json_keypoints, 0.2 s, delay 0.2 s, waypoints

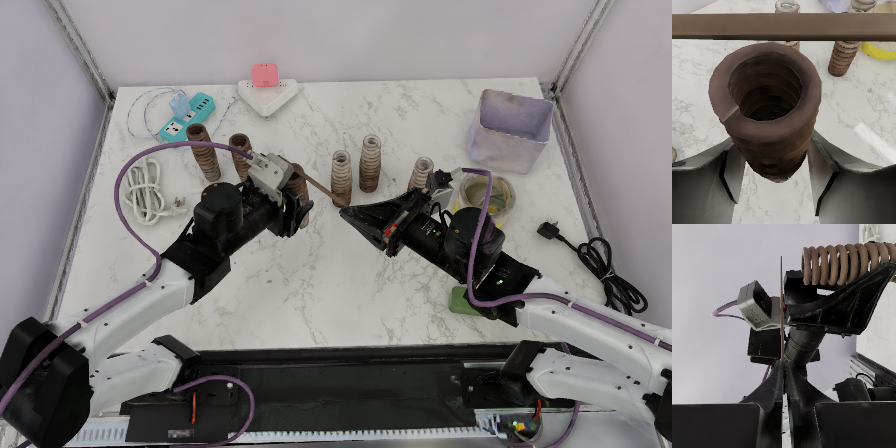R 204 1 293, 63 78 -1, -1 -1 -100, 3. L 297 98 190, 75 -62 -22, -63 -77 0, 47. Camera -184 15 936, 49 1 -87, 2 -100 -1
{"right": {"points": [128.8, -92.6, 294.9, 204.1, 1.1, 304.7, 203.9, 0.9, 282.0]}, "left": {"points": [206.9, 172.6, 215.9, 276.1, 72.2, 190.1, 318.8, 124.3, 190.1]}}

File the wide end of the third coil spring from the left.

{"right": {"points": [128.1, -92.6, 289.0, 204.5, 0.1, 297.2, 204.3, -0.1, 277.2]}, "left": {"points": [206.8, 172.5, 214.3, 289.9, 89.3, 187.6, 304.5, 107.0, 187.7]}}
